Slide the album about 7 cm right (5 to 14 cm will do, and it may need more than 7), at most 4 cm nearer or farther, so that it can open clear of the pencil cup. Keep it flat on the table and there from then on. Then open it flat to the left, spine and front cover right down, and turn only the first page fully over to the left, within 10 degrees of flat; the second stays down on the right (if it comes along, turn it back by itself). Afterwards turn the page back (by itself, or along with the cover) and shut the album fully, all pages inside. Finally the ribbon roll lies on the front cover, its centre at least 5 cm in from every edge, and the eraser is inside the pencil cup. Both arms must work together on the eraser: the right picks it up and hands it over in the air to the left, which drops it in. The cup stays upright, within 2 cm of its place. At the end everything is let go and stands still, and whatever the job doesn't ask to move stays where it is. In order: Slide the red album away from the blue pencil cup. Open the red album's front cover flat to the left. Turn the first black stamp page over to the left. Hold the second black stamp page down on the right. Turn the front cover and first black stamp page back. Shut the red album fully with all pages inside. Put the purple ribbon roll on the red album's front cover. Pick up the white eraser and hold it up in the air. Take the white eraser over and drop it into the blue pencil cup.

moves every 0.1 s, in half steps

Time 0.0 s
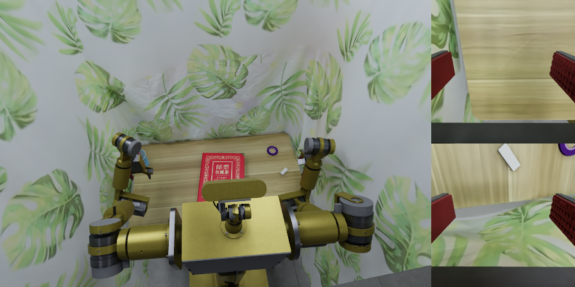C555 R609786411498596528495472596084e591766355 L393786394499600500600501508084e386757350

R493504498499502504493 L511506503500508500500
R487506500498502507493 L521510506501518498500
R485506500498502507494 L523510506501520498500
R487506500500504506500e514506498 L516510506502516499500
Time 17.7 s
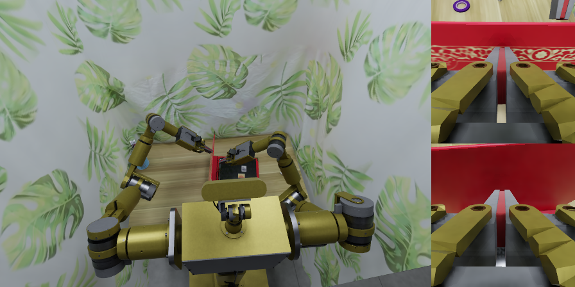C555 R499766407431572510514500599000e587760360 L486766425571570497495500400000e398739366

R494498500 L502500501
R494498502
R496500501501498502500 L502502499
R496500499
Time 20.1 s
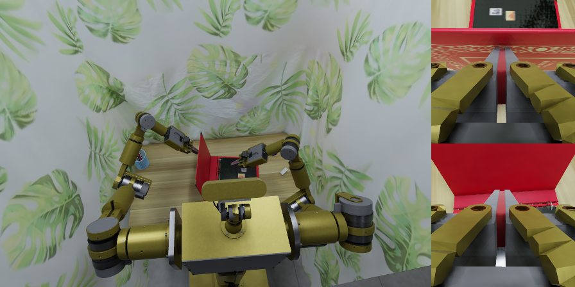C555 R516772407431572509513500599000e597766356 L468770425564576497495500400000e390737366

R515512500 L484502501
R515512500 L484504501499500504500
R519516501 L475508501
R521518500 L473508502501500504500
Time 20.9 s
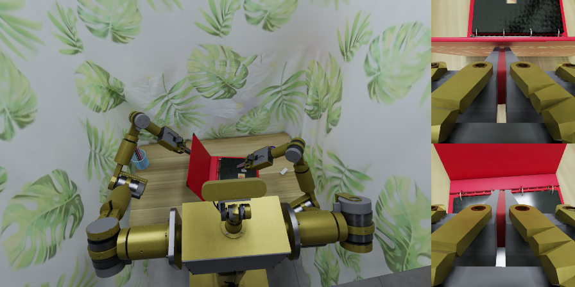C555 R524780407433573509513500599000e603769351 L458772426560580498495501400000e385736365

R515512500e498504492 L484504501
R515514500499500498500e498504492 L484506501
R517516501 L477512501501500504500
R521518500 L475514501
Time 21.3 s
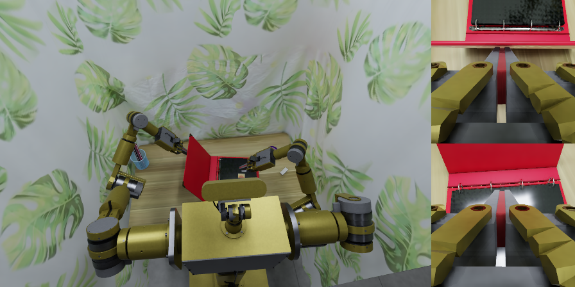C555 R527783407433574509513500599000e604771349 L454773427559581498495501400000e383736364

R521518500 L477512501499500504500
R521520500499500498500 L475512501
R521520500 L475512501501500504500
R521518502 L475512501
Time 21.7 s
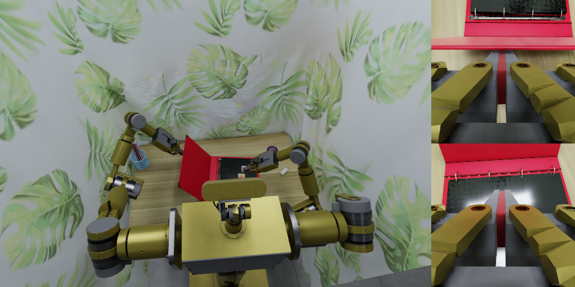C555 R532787407434574509513499599000e607772347 L449776427556583498495501400000e381736364

R515512500 L484508501499500502500
R515512500499502498500 L485510500
R519518501 L481516499501500504500
R521520500 L477516501
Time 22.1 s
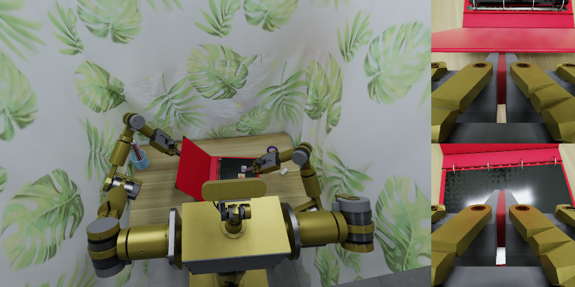C555 R535790407434575509514499599000e610773345 L445779427555584498495501400000e380736363

R523518499 L479516500499502504500
R521518500 L480516502e502502499
R521520500499500498500 L479518500499500502500
R521518500 L479516500501498502500
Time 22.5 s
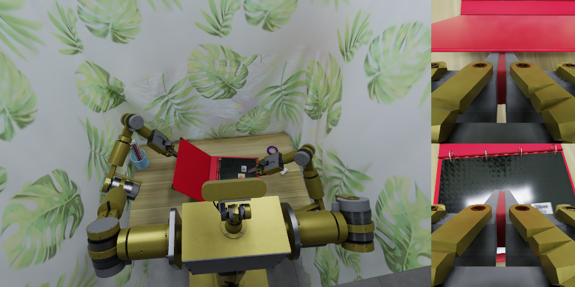C555 R540793407435575510514499599000e613774343 L440782427552585497495500400000e379737362

R515512500 L485510500
R515514500 L487512500499500502500
R519516501 L484518501499500504500
R521518500499500498500 L482520501
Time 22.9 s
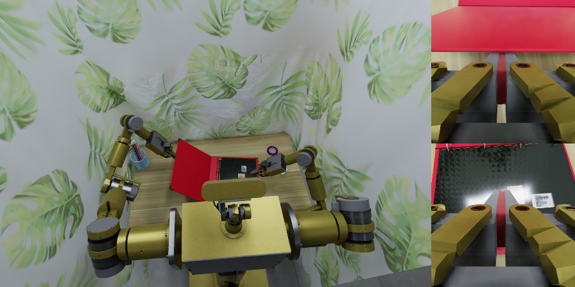C555 R544797407435575509513499599000e615775340 L437785427551586498495500400000e378737361

R521518500 L482520501501500504500
R521518500 L482520501
R523520499 L481520499499500504500
R523520499499502498500 L481520499
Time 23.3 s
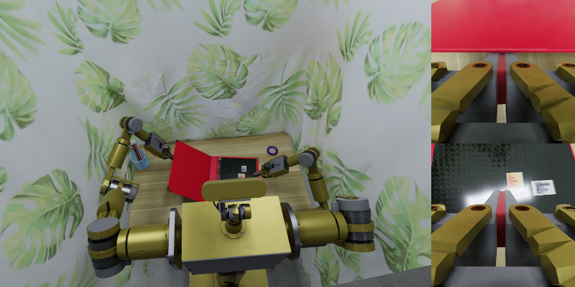C555 R548801407436576509514499599000e618776338 L433790428548588498495500400000e376738360

R515514500e498502494 L490512501
R513512500 L489514499501500502500
R519516501 L485520500
R521518500 L485524500499500504500
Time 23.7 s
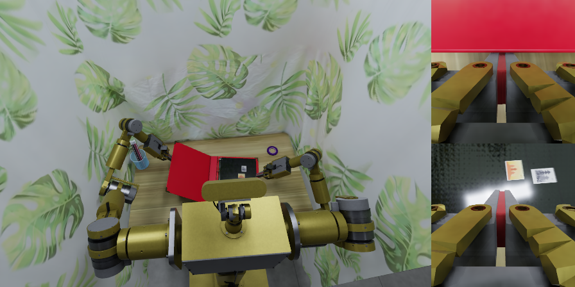C555 R552804407436576510514499599000e619777336 L430793428547588498495500400000e376739359

R521518500499500498500 L485524500
R521520500 L485522500501500504500
R521518500 L485522500
R519516501 L487520500
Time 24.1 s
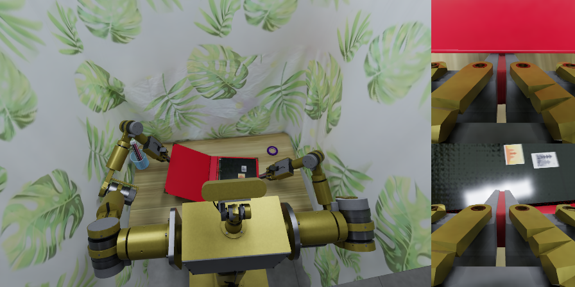C555 R556808407437577510514499599000e621777334 L427798428544590499495501400000e375740358

R515514500 L489516499499500502500
R510514499 L491516498
R506516500 L494516500
R504516501499500498500 L494516500501500502500
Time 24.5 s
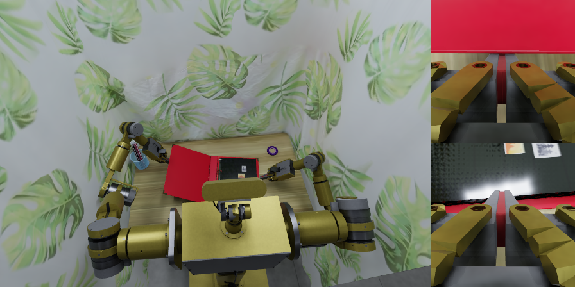C555 R558811407437577509514499599000e623777332 L425802428543590498495500400000e375741358

R504516499 L494514500
R502514499 L494512500499500502500
R504512499 L496512499
R504510499 L498510499
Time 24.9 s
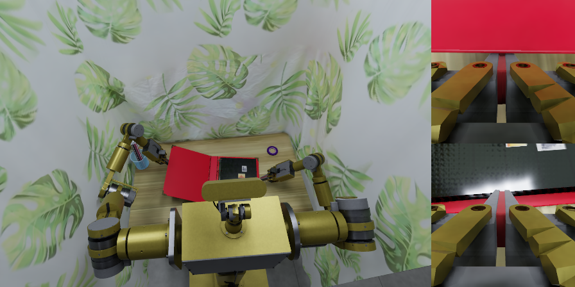C555 R559814407437577509514500599000e623778331 L423805428542591498495500400000e375741357

R502510499 L496510501
R502510501 L496508501501500502500
R502508499 L498508499
R502506499 L498508499
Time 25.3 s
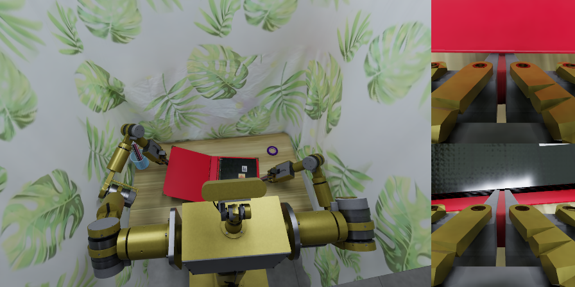C555 R559816407437577509514500599000e623778330 L423806428541591498495500400000e375742357

R502506499 L498506501
R502506499 L498506501
R502506501 L498504499
R502506501 L498504499
